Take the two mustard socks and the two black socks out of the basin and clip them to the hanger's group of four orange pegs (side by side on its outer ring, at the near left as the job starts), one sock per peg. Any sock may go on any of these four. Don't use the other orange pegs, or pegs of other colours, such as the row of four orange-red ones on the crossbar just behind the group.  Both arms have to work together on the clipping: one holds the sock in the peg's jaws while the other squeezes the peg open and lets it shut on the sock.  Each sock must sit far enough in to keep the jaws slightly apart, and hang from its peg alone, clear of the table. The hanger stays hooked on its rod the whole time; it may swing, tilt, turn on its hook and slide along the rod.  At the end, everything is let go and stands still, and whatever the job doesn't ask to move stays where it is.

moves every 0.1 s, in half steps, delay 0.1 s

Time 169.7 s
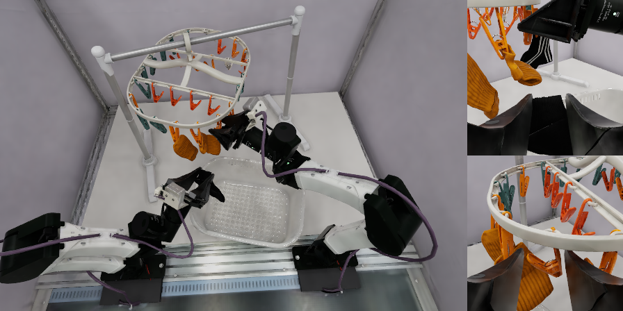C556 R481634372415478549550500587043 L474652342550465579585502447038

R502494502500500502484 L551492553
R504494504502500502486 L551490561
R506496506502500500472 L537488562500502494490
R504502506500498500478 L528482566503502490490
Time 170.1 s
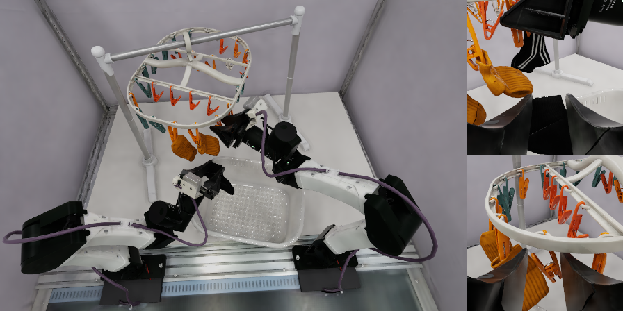C556 R482633372416477550551500586029 L482654351550468580586506449038

R504502506500498500475 L522486565503502490490
R504504506500496500482 L521490559503504490490
R504504506500498500482 L518490541502506492490
R506502504496498494482 L508486533503506490490
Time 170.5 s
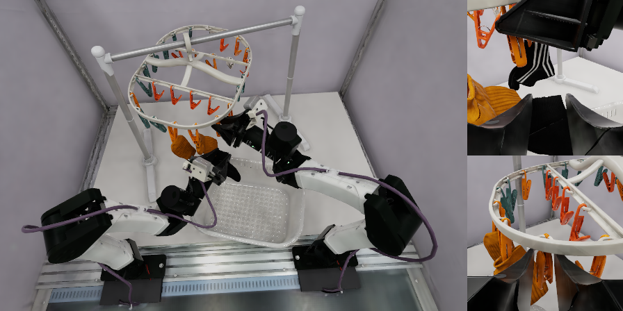C556 R482633372416477549551500586018 L486654361549468581586506449038

R508502502493498488490 L500482528503504490490
R508502500489498483490 L494484528500502492490
R510500499493498488490 L495488520500502492490
R512498495493498486490 L495488516500502494490
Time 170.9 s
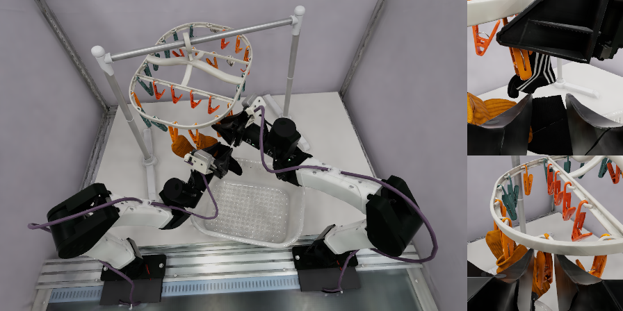C556 R482634373415484550550502586018 L487652366550466580585504448038

R512498495493498484490 L495494516
R514500495491498479490 L495492520
R514504495489498475490 L495490516
R516508493488498471490 L497490510
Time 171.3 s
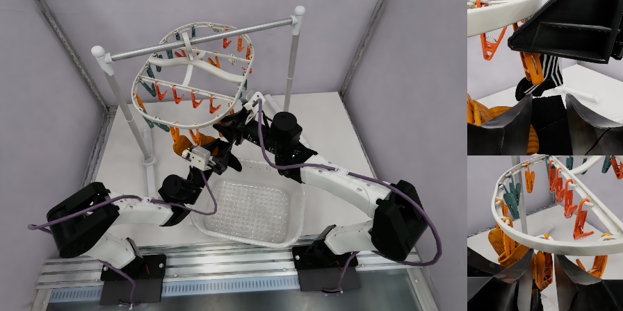C556 R483633372414490551551502586018 L487650368550464579585503448038

R514512495489498475490 L498494506
R512518497491498481490 L494496506
R508524496495498486490 L492492504
R506524498495498490490 L490490503
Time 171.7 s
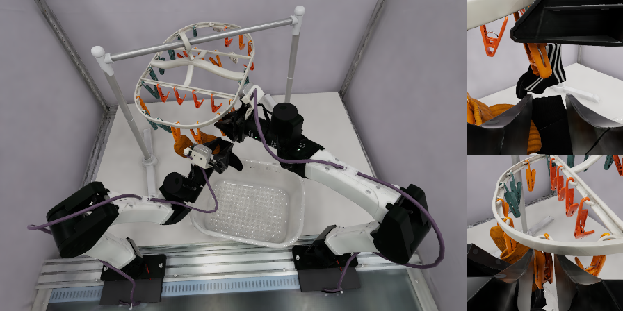C556 R484631372414498551551501586018 L488650368551466579585504447038

R506522498496496492490 L490488503
R506522498496496492490 L490486503498498494490
R504520498496496492490 L490486501
R502520494494496494490 L492488502
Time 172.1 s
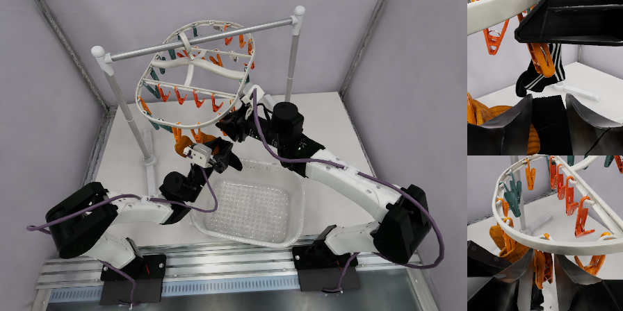C556 R485632373414499551551500586018 L487650369551466579585503447038

R498516492494496496490 L494496502
R498516492496496496490 L498502502
R498514492496496498490 L498504502
R496512494 L500504502
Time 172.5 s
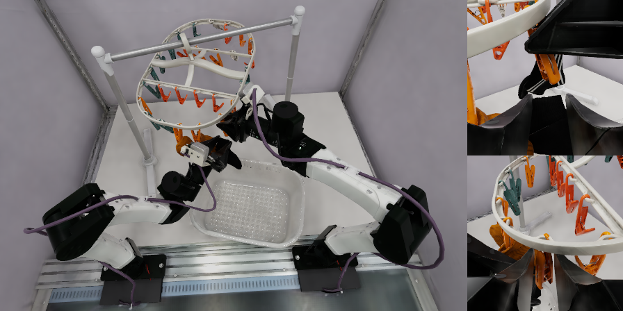C556 R485633372414501551551500586018 L486649369550465579585502447038

R496510496
R496510496
R496510496
R498508498
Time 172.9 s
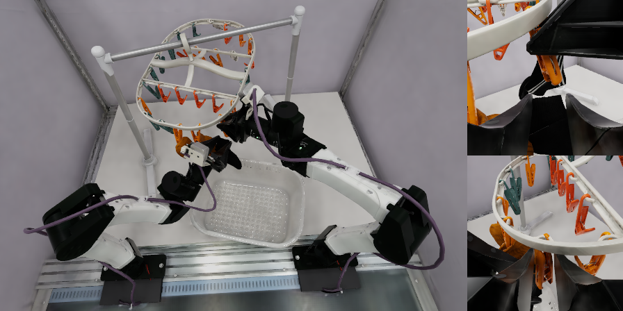C556 R485633372414502550550500586018 L486649369550465579585501447038

R498508498
R498508498
R498508498
R498508498
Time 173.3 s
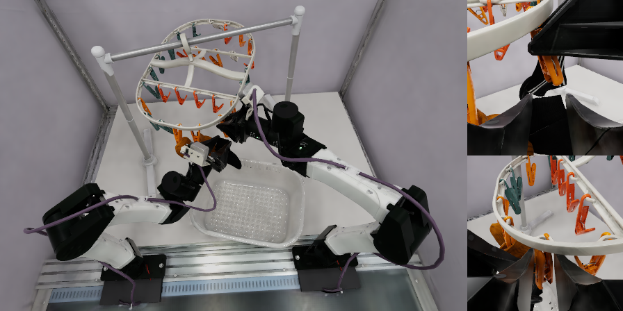C556 R485633372413502550550500587018 L486649369549465580585501448038

R498508500
R500506500
hold
hold
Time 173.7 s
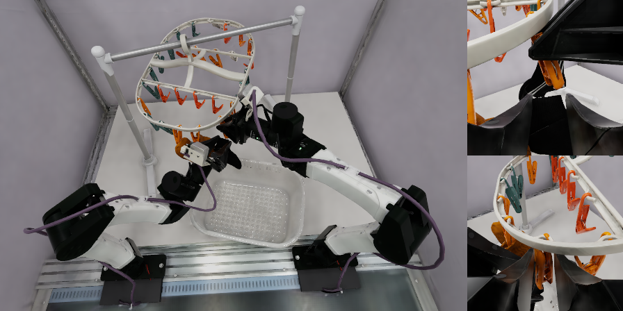C556 R485634372413502549549500587018 L486649369549465580585501448038

hold
hold
hold
hold
hold
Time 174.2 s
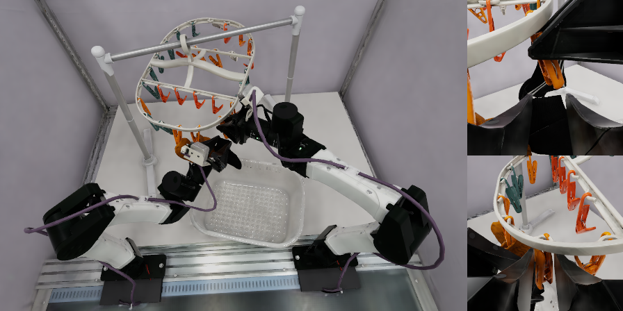C556 R485634372413502549549500587018 L486649369550466580585501448038

hold
R498496504504516504490 L500506494
R496494504507528510490 L501514488
R498490508509542515490 L495516474
R501478510513548517490 L486518459
R509468519517554519490 L483518449
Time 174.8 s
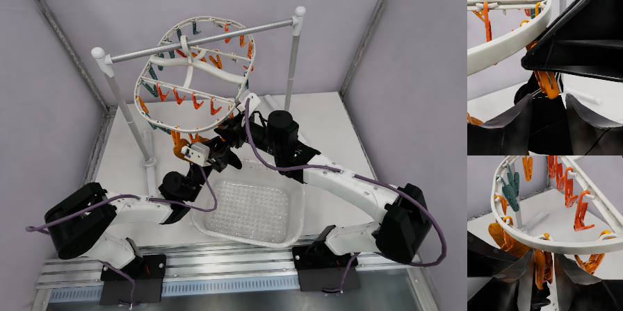C556 R483636371417500556556500583018 L486650368549466580585501448038

R517462525519558521490 L475514448
R521462525517548519490 L474498462
R520460527519550519490 L477492477504496498490
R520458529521554519490 L483498485
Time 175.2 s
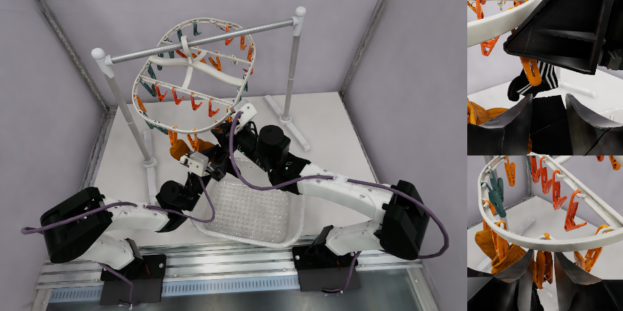C556 R482636370428494570570499572018 L486652363550466580585501447038

R518456529525558521490 L487504489
R520452527527562524490 L489504487
R530450528525564521490 L489504487
R537444524519566521490 L491504489
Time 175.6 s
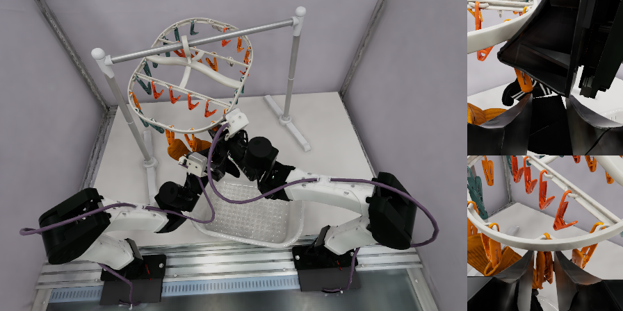C556 R479638371442488580581494558018 L485652362549466580586502449038

R541440520515554521514 L492500494
R539438518511542523513 L496500496
R535438516509532523525
R525434513509524523514
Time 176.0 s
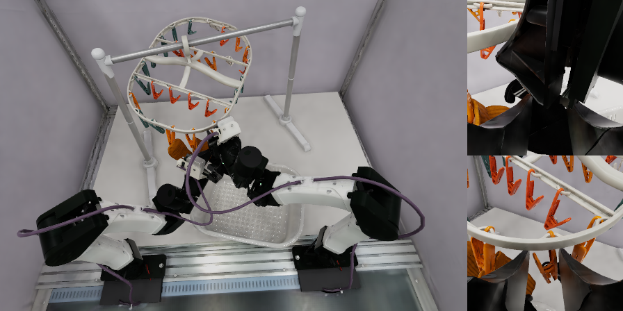C556 R480639373456484588590490543032 L483652361549466580586502449038

R516434507509504525509
R510436503509484525500
R506438500507468524500
R508442498507458522500
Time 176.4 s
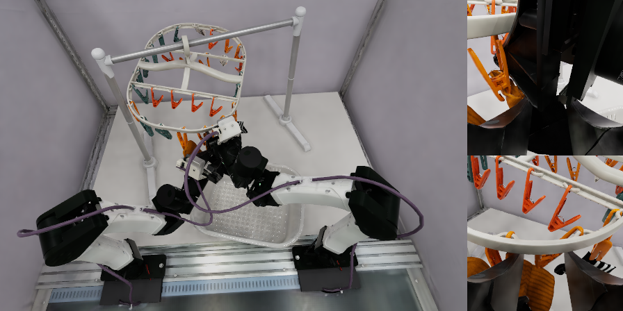C556 R480639373455484588589491544043 L483652361549466580586502449038

R508450496505454520500
R499458490505450518500
R491464487503446516500
R491464485503446516500
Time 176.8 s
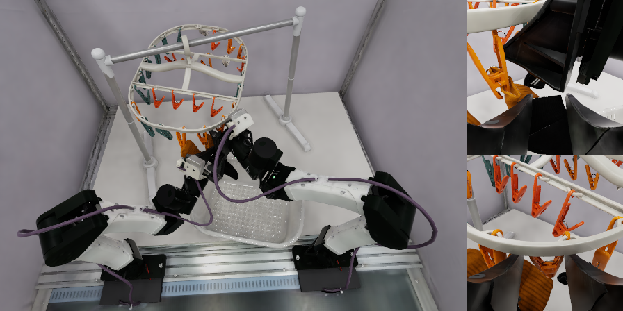C556 R482639374438483577579495562043 L483652361549466580586502449038

R491458483505446518500
R493454480507446518500
R495448482507460518500
R497444484509474517500
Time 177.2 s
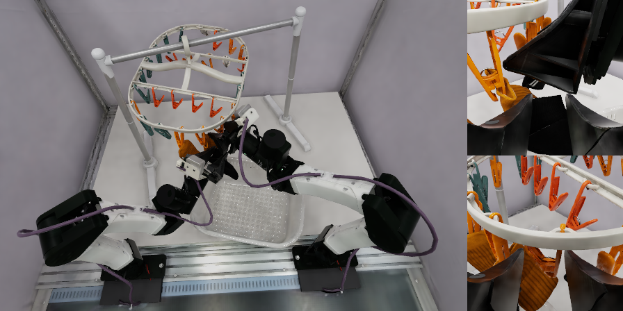C556 R481641373422486560561499579043 L483652361549466580586502449038

R499442488511488517500
R504442496511496517500
R510442505511502517500
R512442507511504517500
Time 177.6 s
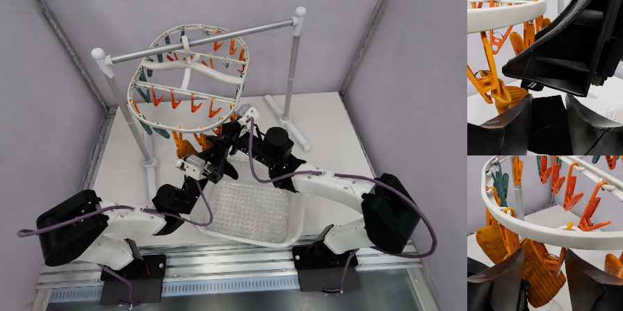C556 R479641370416486552552500585043 L483652361549466580586502449038

R512442509511506515500
R512446509511506515500
R510452507511506513500
R508458504509504511500
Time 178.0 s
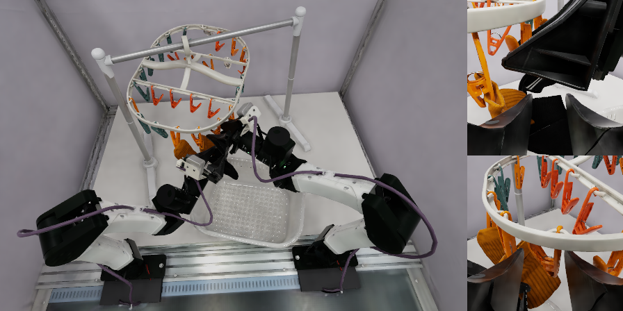C556 R479639371416482552552501585043 L483652361549466580586502449038

R504470504506504506500
R502480504
R502490504
R502498502
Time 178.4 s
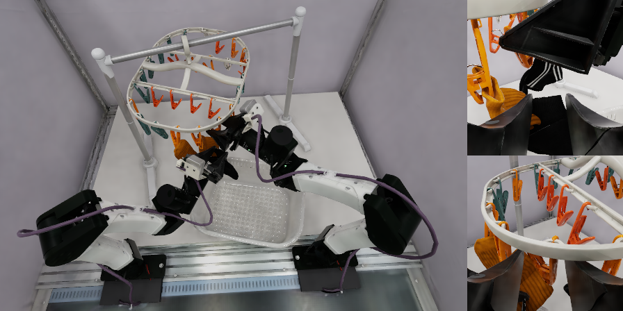C556 R480634371418477552553500585043 L483652361549466580586502449038

hold
R498504500
R498506500
R498506500
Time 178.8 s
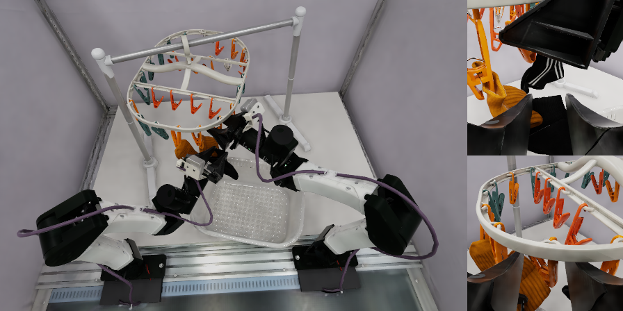C556 R480634372418476553554500584043 L483652361549466580586502449038

R498506498
R498506500
R498506500
R498506500
R498506500
R498506500
R498504498
R498504500496512494500
R500504500491524487500
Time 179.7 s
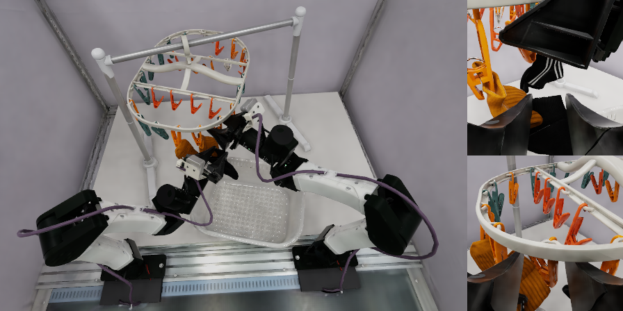C556 R480634372419477553555500584043 L483652361549466580586502449038

R504502502489538487500
R506498500491544487500
R514502507495552490500
R519508513496556492500
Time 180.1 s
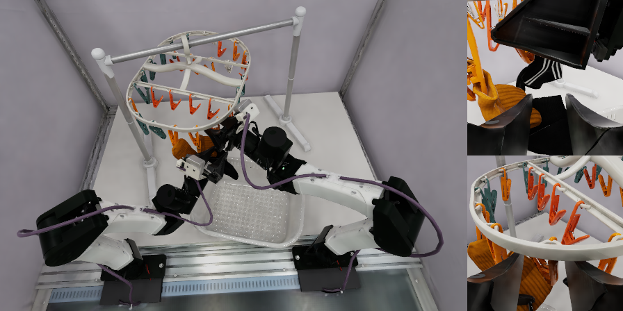C556 R479633370427483566567501574043 L483652361549466580586502449038

R521512515496560494500
R521512517498560494500
R519512517498562496500
R519510517500562498500
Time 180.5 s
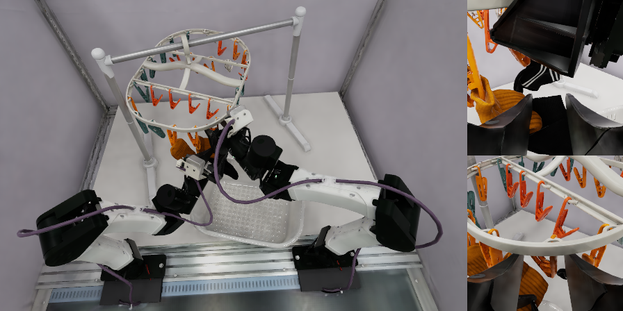C556 R480633370442485580581499558043 L483652361549466580586502449038

R519504513502546500500
R519498511502532500500
R518494509502518502500
R510494505502510502500
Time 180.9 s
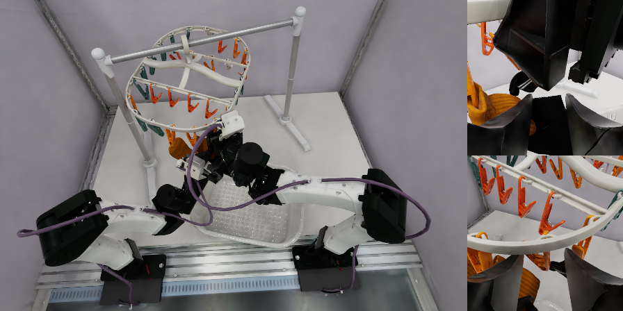C556 R482635372461486591592497539043 L483652361549466580586502449038

R502494502
R498494500
R496494500
R494496500
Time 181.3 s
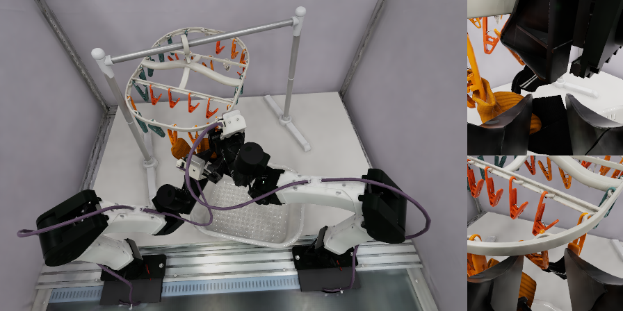C556 R483634372463486592593497537043 L483652361549466580586502449038

R494498500
R496500500
hold
hold
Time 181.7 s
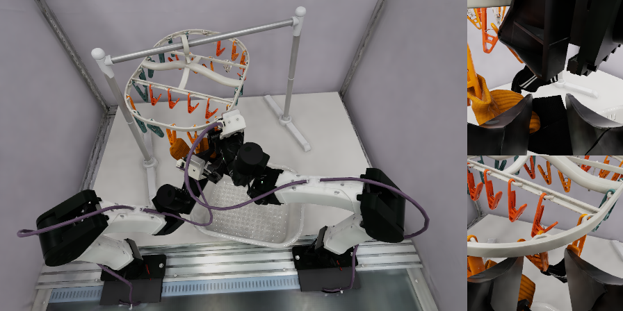C556 R483634372463485592593498537043 L483652361549466580586502449038

hold
hold
hold
hold
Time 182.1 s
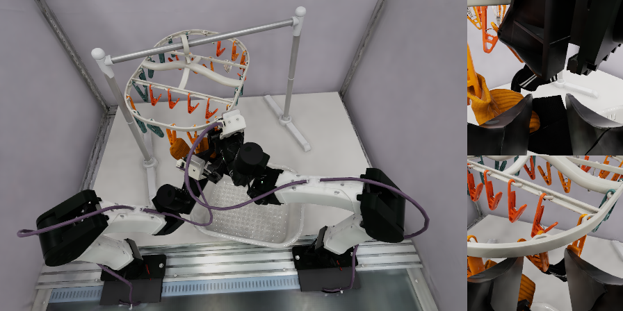C556 R483634372463485592593498537043 L483652361549466580586502449038

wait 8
R496508498506500500500 L491500481
R494512496510502503500 L484502467
R494514496510504503500 L484502465
R496516498514504505500 L482496467
R500518502514506505500 L481498475
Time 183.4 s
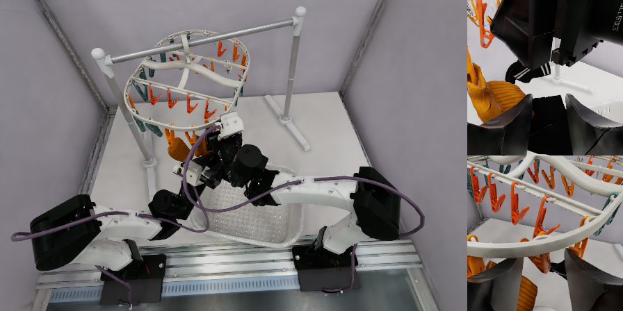C556 R481634372463481591593499537043 L482652357550466579585502447038

R502518504514506505500 L481502475
R502518502512506503500 L483498479
R506516502508506500500 L485498483
R506514504506504498500 L487500485
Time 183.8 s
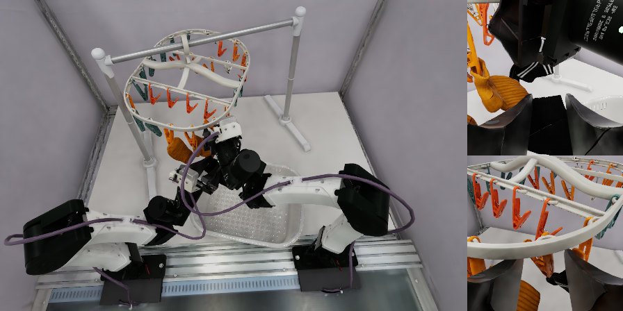C556 R480634373466474590594500535043 L480653353550466579585502447038

R504516506504504498500 L487502485
R504518506 L489498487
R502518506 L491496489
R502516508 L490496491
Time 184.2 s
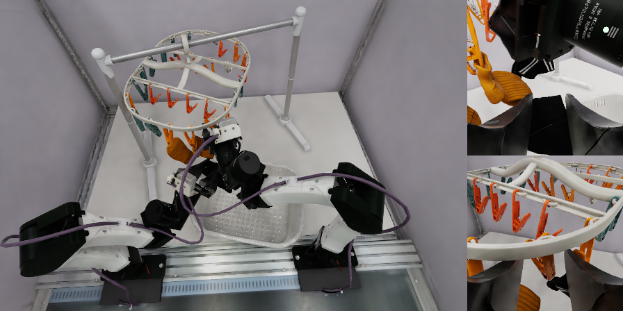C556 R479634373467471590594500535043 L479653350550466580585502448038

R504516506 L492500496
R504514506 L494500498
R504514506
R504514506
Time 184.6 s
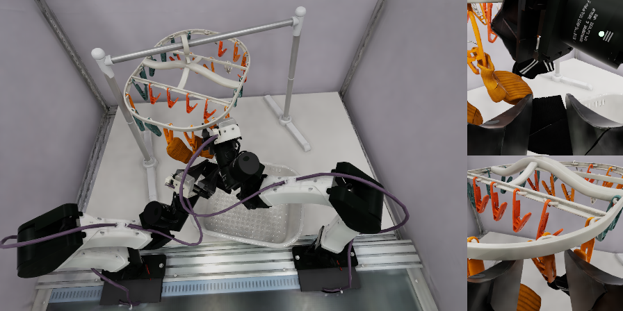C556 R479634373467471590594500535043 L478653350549466580585502448038

R504514506
R504514506
R504514506
R504512504
R504510502
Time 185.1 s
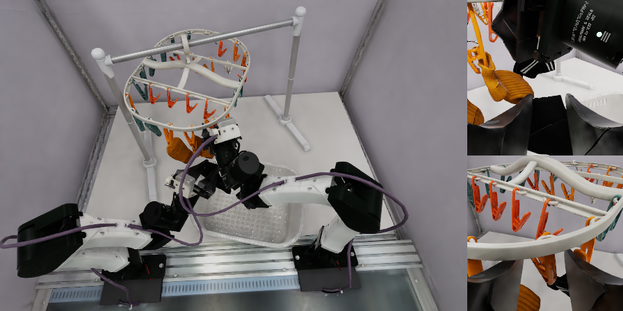C556 R479635374467471590594500534043 L478653350549466580586503449038

R502510500
R502510500
R502506500
hold
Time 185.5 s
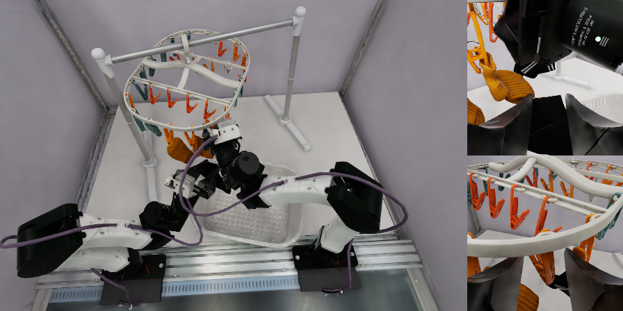C556 R479636374467472590594499534043 L478653349549466580586503449038

hold
hold
R498502500498508500496 L479500483502504498490
R496506500496518498500 L460500466500508498490
R496508500494528498489 L450500455500510498490
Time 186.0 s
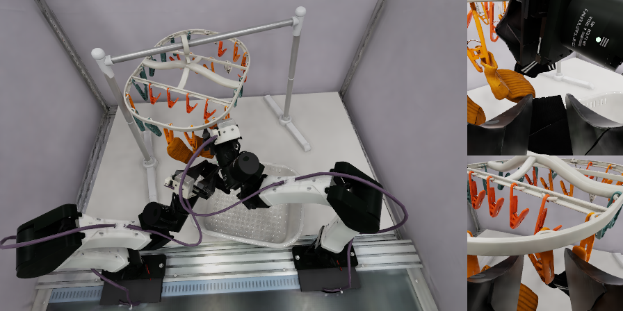C556 R480637374468472590594498533041 L476653348549465580586502449038

R498500498494536502492 L458500458500510500490
R502480494498528506487 L484516473498510508490
R508470494499520510492 L501536484493508516490
R514470497499514510489 L512538495493508518490
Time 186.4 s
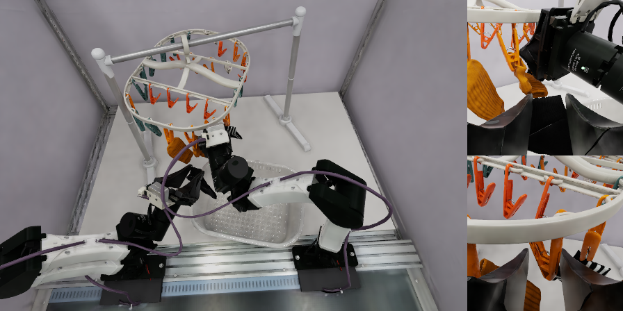C556 R478641375477475594597493522028 L467648342548458577585497447038

R510470497499508512494 L516534497493506516490
R504472494499506510494 L518530499495506514490
R502472494499504510494 L516522501495506510490
R498474494502486508505 L514520501495506510490
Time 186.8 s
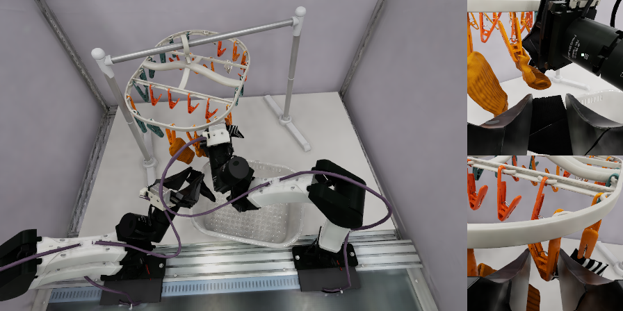C556 R480640375482476595598495517026 L467651342550462578584500446038

R492478492502468506500 L514520499497506510490
R492484492502454504500 L512516501498504506490
R491492489502442502500 L508508500
R488506493500438500500 L504504500
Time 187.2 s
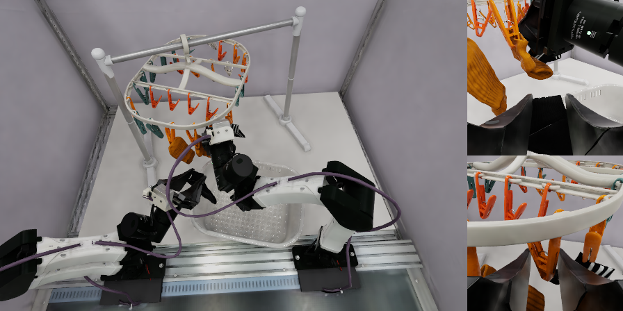C556 R480636374473474593596499527026 L468652341553464577583503444038

R478520491498434496500
R471530484496432492500 L498494500
R469532478496430492500 L496492500
R471530476494430494500 L496492500
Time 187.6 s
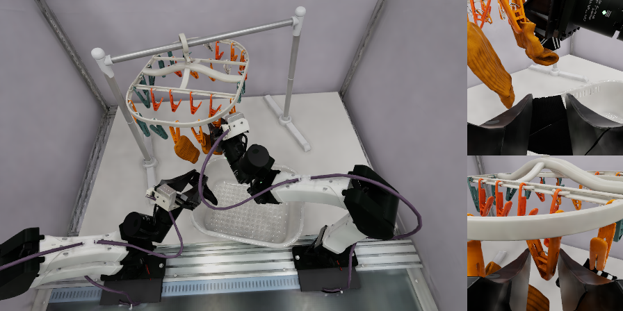C556 R480634375452472583587499550026 L469654341554466577582503444038

R475528475494430496500 L496492500
R480524471494430496500 L496494500
R484524469494430496500
R486522467494446498509
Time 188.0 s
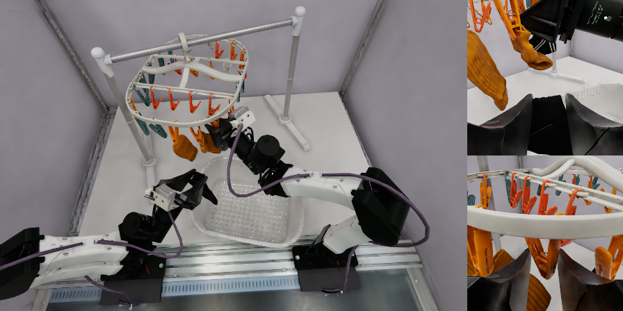C556 R478635374430473566569498572026 L469653341554465577583502444038

R490520467494464498500
R490518469494478500514
R495518476494486500500
R499518480494492500508
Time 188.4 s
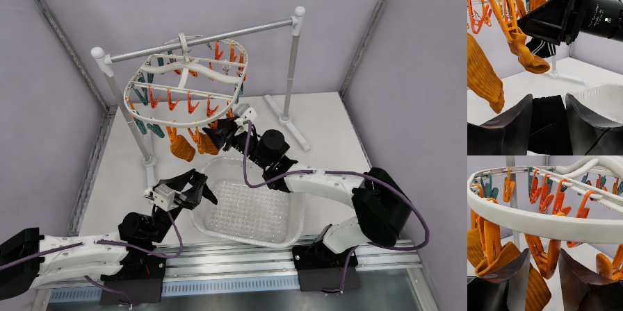C556 R476635372420474554557497582033 L469653341553464577583502444038

R499518480494494500500
R503518482494496500500
R507518482494496500500
R519522477494496500500
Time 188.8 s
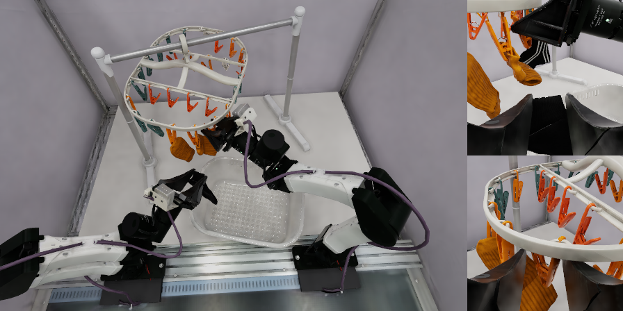C556 R476635372420474554556497583037 L469653341553464577583502444038

R530526472494496500500
R542532464494504500506
R546530465494510500506
R540528470494512500505
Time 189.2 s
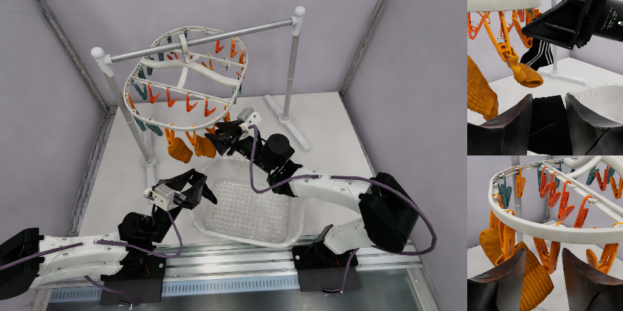C556 R479637368420474554556498583040 L469653341553464577583502444038

R530520474494522500500
R521522477492530496500
R517528479490534493500
R521532489490532491500
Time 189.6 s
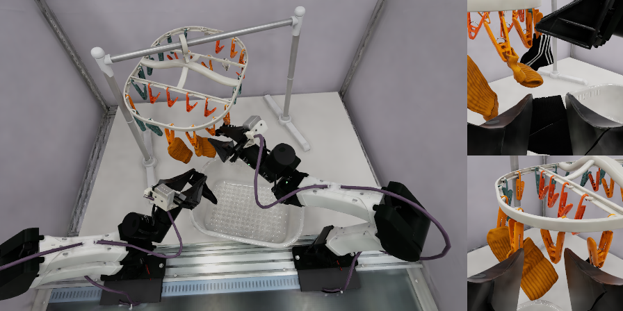C556 R482635362424472559562499579042 L469653341553464577583502444038

R522538501490540491500
R518540503490548491500
R514540501492542492500
R510536505494548492500
